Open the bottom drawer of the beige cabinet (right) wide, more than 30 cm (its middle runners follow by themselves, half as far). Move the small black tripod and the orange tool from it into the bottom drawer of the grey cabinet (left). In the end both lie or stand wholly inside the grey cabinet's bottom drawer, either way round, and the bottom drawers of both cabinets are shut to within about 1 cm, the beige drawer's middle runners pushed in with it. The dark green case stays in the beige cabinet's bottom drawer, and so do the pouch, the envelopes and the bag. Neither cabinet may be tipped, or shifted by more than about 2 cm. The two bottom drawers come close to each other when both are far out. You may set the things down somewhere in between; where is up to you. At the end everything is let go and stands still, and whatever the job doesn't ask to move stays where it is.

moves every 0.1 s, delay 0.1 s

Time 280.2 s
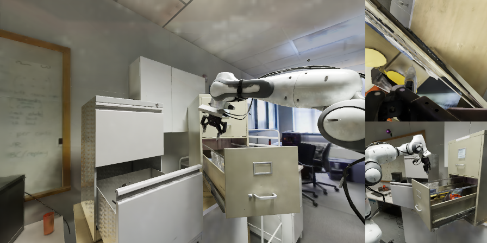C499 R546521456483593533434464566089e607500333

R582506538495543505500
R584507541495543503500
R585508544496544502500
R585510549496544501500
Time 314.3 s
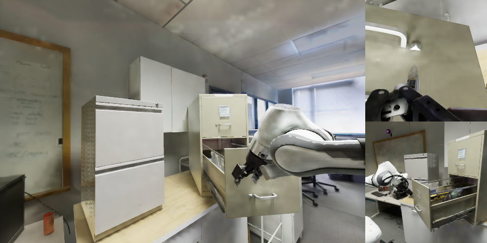C499 R565566399486586550404500472084e640524266

R499500503
R499500506
R498500513
R497500520
R496501528
R495501535
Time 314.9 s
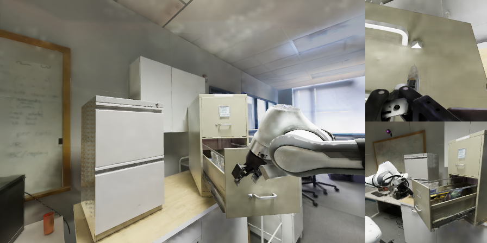C499 R565566402485585551404499473084e639523267

R495499545500499500500
R494497553
R494497550
R494497558502498499500
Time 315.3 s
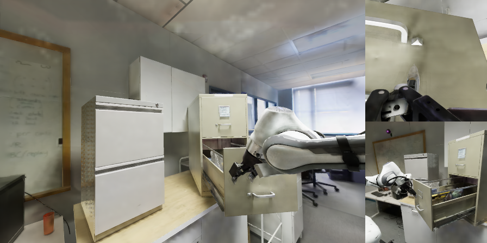C499 R564567408484585550403497475084e636518272

R494497564503498498500
R494497565503498498500
R494497569504498498500
R493497572504498498500
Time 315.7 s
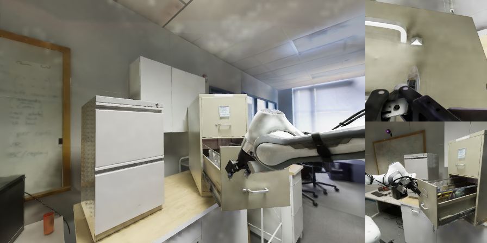C499 R563567419484584552403497476084e631511280

R494497571504498498500
R494497573503497497500
R493497575503497497500
R494497573504498497500
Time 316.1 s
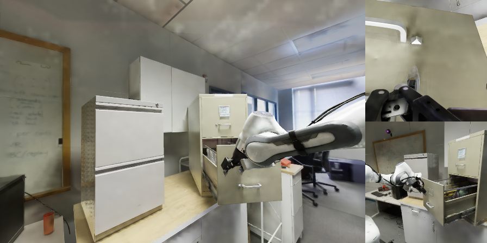C499 R562567432484583553403497476084e625505290

R493497575504498498500
R493497576505498498500
R494497574505498498500
R494497575505498497500
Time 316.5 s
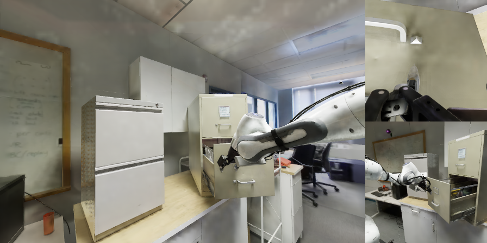C499 R561567446484582554403496477084e620501302

R494497577505498497500
R494497575505498497500
R494497577505497497500
R494497579506497497500
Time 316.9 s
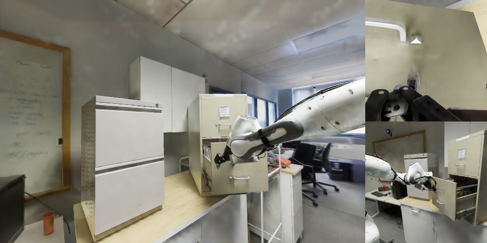C499 R559567459484582556403496478084e616499313

R494497577506498498500
R494496578506498498500
R494496579506498498500
R494496577505498498500
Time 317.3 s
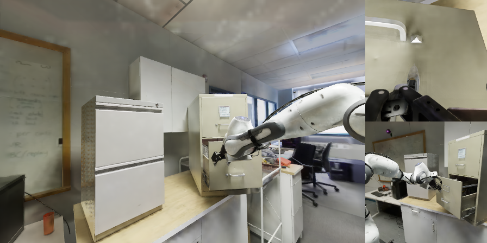C499 R558567473485580557402497478084e611499325

R494496579506498498500
R494496580506498499500
R495496572506498499500
R495496569506498498500
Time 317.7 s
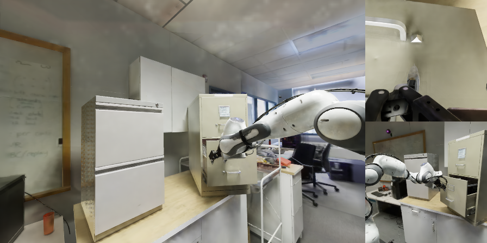C499 R557567486485579559402497479084e608501336

R495496565506498498500
R495496562505497498500
R496496560504497498500
R496496559504497498500
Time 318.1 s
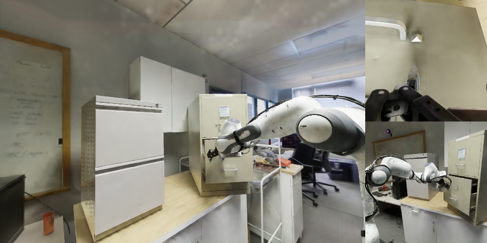C499 R556567496484578560402497479084e604504345

R496496556504498498500
R497496547503498497500
R497497541503498497500
R498497537502497497500
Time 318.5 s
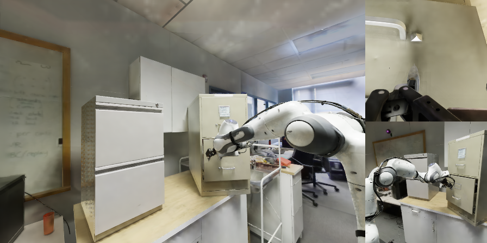C499 R556567505484577561402497479084e602507352

R498497534502497497500
R498497533502497497500
R498497532502497497500
R498497532502497497500
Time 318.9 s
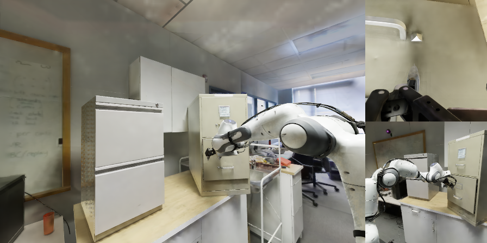C499 R555567508484578561402497479084e601508355

R498497530502497498500
R498497529502498498500
R498497529502498497500
R498497528502498497500
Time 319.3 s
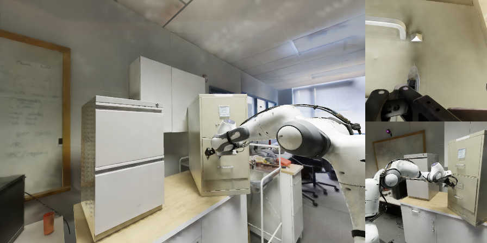C499 R555567511484578561402497479084e601510357

R498497528503497497500
R499497526503497497500
R499497524503497497500
R499497522503497498500
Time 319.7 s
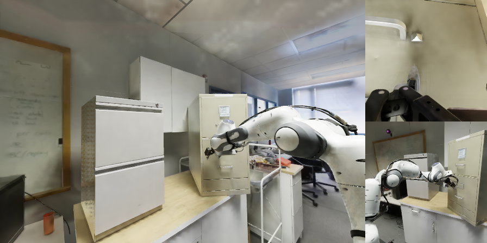C499 R555567513485578561402497479084e600510359

R499497521502497498500
R499497520502498498500
R499497520502498497500
R499497520503498497500
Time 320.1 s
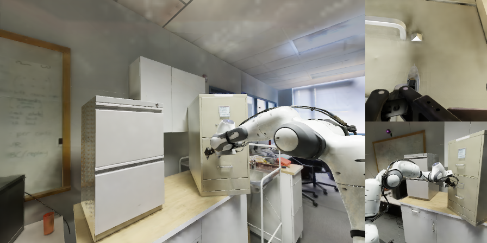C499 R555567513484578561402497479084e600510358

R499497520503498497500
R500495512503498498500
R500492504502498498500
R502486484502498498500
R504480463501499499500
R505480445
R505484433
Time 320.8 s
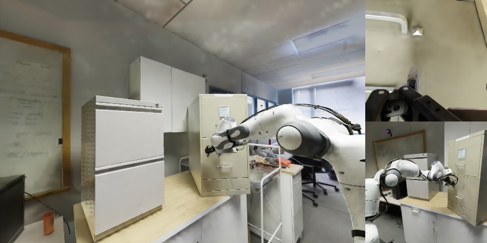C499 R556561509483577562402496479084e602508353

R505490434498500499500
R505496440
R505502454497501499500
R504506465497501498500
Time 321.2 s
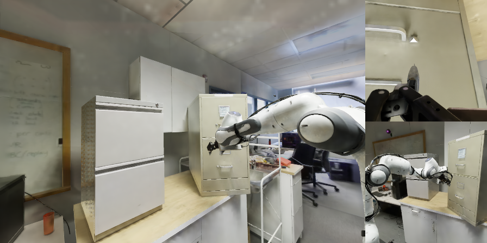C499 R557554493483576562402495478084e606502341

R502509477497500498500
R500511485498500498500
R499511491498500498500
R498510493
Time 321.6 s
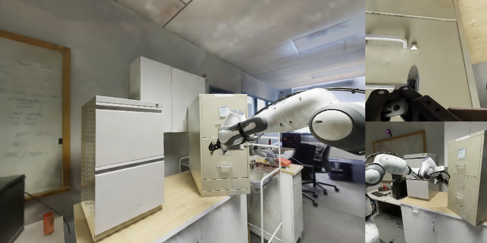C499 R558555489483577562402495479084e608501336

R498508495
R498507495
R498505496
R500503497
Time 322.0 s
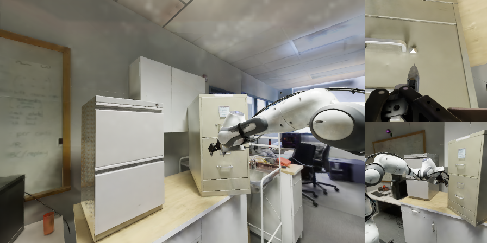C499 R557556488483578561402496479084e608501336

R501501498
R502500499
R502500499
hold
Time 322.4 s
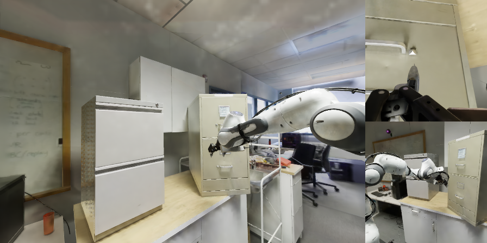C499 R557556488484578561402496479084e608501336

hold
hold
hold
hold
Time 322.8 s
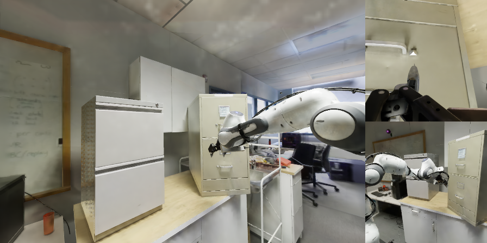C499 R557557488484578561402496479084e608501335

hold
hold
hold
hold
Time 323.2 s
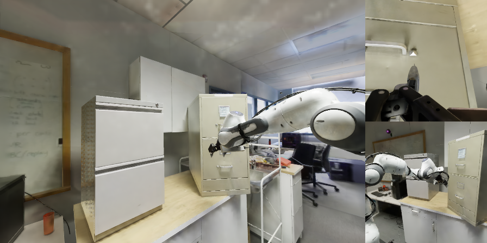C499 R557557488484578561402496479084e608501335

hold
hold
hold
hold
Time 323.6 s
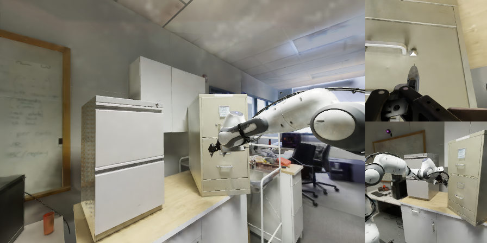C499 R557557488484578561402496479084e608501335

hold
hold
hold
hold
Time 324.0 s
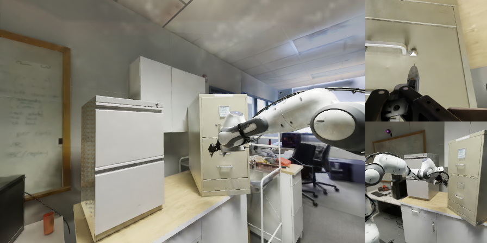C499 R557557488484578561402496479084e608501335

done
